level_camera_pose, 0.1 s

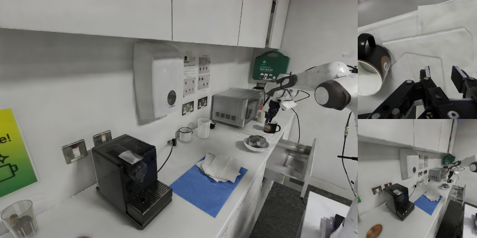R 641 458 1146, -8 99 14, -82 1 -58, 36. Camera 600, 0 36 93, 100 0 0
R660615537492599514418501442036

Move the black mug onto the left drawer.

R666616546492599515417502444035
